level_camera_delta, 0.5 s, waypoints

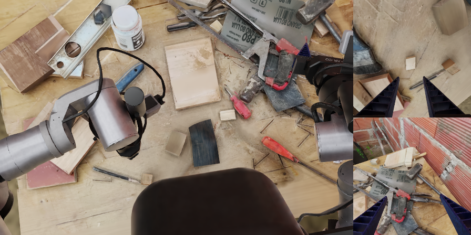R 324 870 332, 12 57 81, 99 1 -15, 103. L -131 1041 164, 1 100 0, 63 0 -78, 47. Camera 1117, 0 98 21, 100 0 0

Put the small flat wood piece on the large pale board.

R500500500500500500500 L498560501500500500501
